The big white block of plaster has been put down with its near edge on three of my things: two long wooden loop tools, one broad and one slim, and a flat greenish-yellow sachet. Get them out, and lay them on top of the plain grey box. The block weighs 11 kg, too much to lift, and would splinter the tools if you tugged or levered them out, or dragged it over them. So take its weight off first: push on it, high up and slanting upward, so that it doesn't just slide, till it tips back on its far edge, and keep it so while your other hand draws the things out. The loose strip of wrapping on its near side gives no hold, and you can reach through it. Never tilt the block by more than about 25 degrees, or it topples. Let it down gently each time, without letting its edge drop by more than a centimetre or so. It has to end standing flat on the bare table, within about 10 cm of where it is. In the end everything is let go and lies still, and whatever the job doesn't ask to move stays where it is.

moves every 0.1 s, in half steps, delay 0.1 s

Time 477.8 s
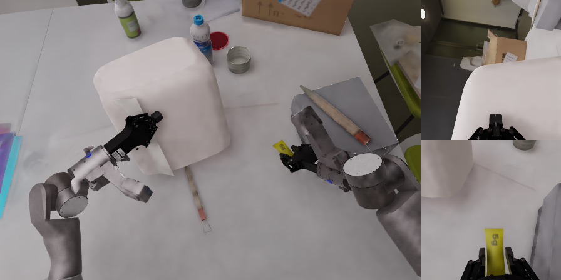C563 R537684333461574555583502556030e604651229 L460647343574501568511598486000e414669221

R567460526502496498500e555430510 L482494513
R573472527502496498500e553426508 L482492513
R573482527503494496500 L482492513
R567492522501496496500 L482494513
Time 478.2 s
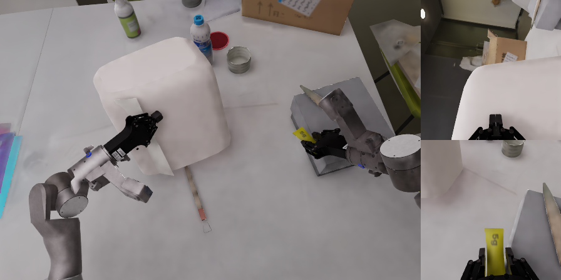C563 R550678338458573554580501560030e614639231 L460647343574501568511598486000e414669221

R546492517 L482494513
R534504513500498500500 L482494513
R527514510 L482494513
R527516510 L482492513
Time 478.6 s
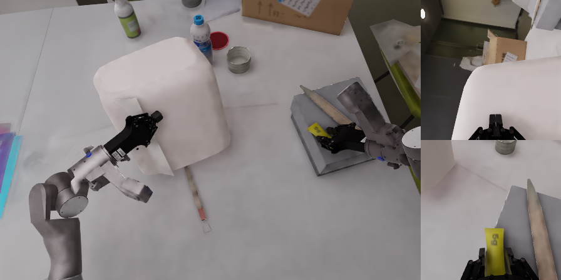C563 R559679340457573553579501562030e617633231 L460647343574501568511598486000e414669221

R519512507 L482494513
R515510506 L482494513
R512508504 L482494513
R512506504 L482494513
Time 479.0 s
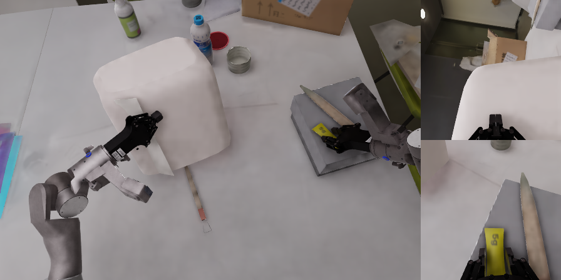C563 R562682342458573553579501562030e618633231 L460647343574501568511598486000e414669221

R511504506 L482494513
R511506506500498498500 L482494513
R507502505 L482494513
R508500503 L482492513
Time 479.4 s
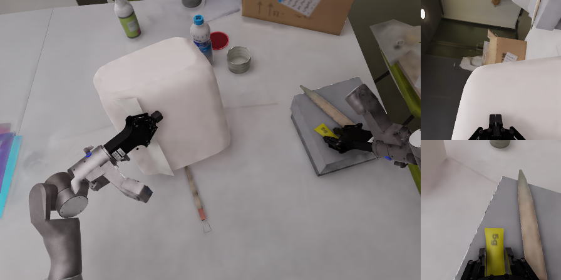C563 R564683342457573553578501562030e618632231 L460647343574501568511598486000e414669221

R506500501 L482494513
R504500501 L482494513
L482492513
L482494513
L482494513
L482494513
L482492513
R502500500500500500514 L482494513
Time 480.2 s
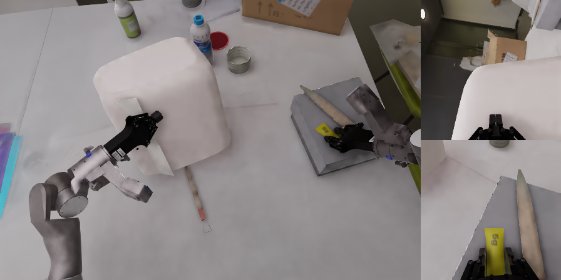C563 R564683343457573553578500563030e618632231 L460647343574501568511598486000e414669221

R500500500500500500512 L482494513
R500500500500500500508 L482494513
L482494513
L482494513
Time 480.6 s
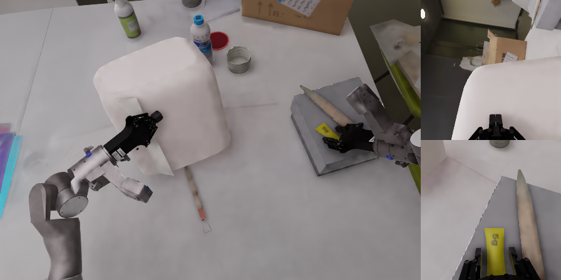C563 R564683343457573553578500563041e618632231 L460647343574501568511598486000e414669221

L482494513
R496478499 L482494513
R492458499 L482492513
R460462494504502503500 L482492513
R435478488506504503500 L482494513
R424494479 L482494513
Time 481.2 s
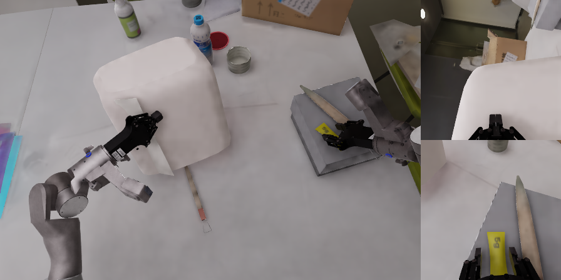C563 R563679342459574554579500561041e618632231 L460647343574501568511598486000e414669221

R426498481503500505500 L482494513
R424502483 L482494513
R418508478501500504500 L482494513
R445502486 L482492513
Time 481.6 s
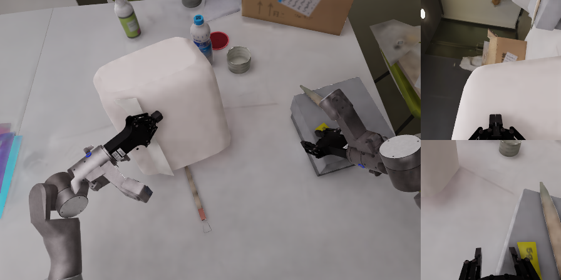C563 R548680338460573556581499559041e613640231 L460647343574501568511598486000e414669221

R443504486501500504500 L482494513
R438508485 L482494513
R419514476501500504500e469534507 L482494513
R445506486e487512508 L482494513
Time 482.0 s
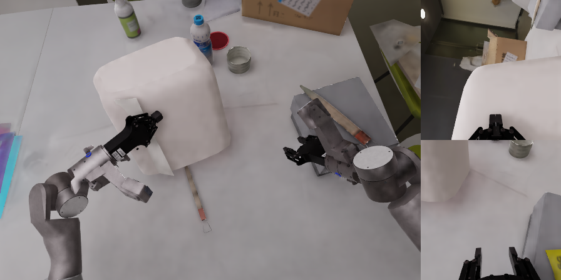C563 R538682336460572557582500558041e608647231 L460647343574501568511598486000e414669221

R443504486502500502500 L482494513
R437506487 L482494513
R418512478503500505500 L482492513
R447506486 L482494513
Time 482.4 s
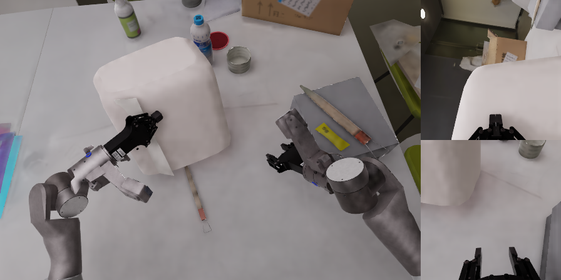C563 R526685332462571559583499556041e602653233 L460647343574501568511598486000e414669221

R444508482e481512507 L482494513
R438510485502502502500e472518512 L482494513
R420512480501502504500 L482494513
R445504488 L482494513
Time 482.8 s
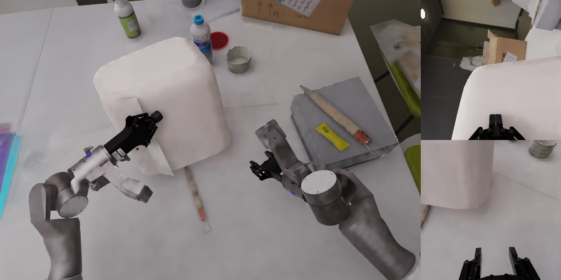C563 R515688329462571560584499554041e596658234 L460647343574501568511598486000e414669221

R447508486 L482494513
R442514485502502502500e469516507 L482494513
R423516476501502504500e460520508 L482492513
R449508486 L482494513
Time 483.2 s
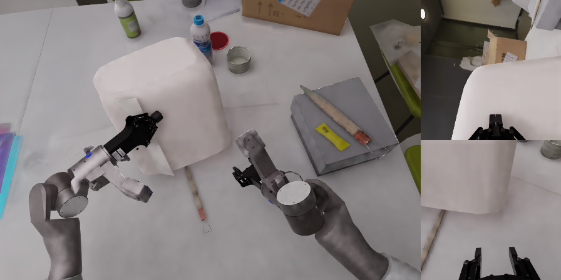C563 R504691326463570561585499553041e588662234 L460647343574501568511598486000e414669221

R447508486 L482494513
R441512489504502503500 L482494513
R424516481501502504500 L482494513
R450510484 L482494513
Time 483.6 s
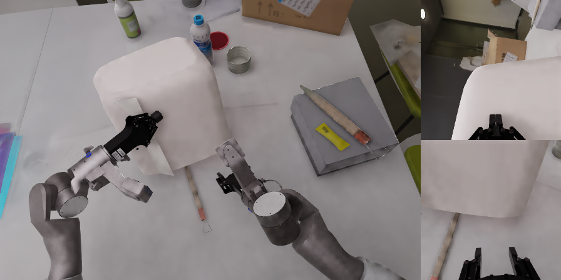C563 R493694324463568563586499552041e581666235 L460647343574501568511598486000e414669221

R450510484501502504500 L482494513
R441516487e463510507 L482494513
R429524477e456510508 L482494513
R451512487502500502500 L482494513
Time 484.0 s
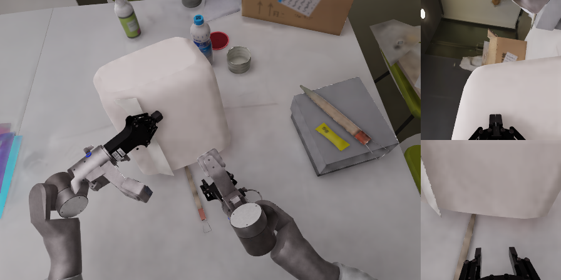C563 R483698320463568564587500550041e573668234 L460647343574501568511598486000e414669221

R463510490 L482494513
R469516493 L482494513
R469516491 L482494513
R475512494 L482494513
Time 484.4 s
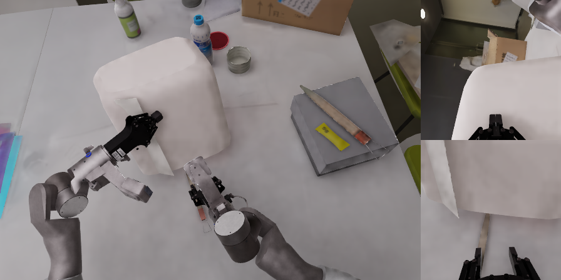C563 R476702318463567564587500550041e568669235 L460647343574501568511598486000e414669221

R478508497 L482494513
R484506498 L482494513
R486502500 L482494513
R486502500 L482494513
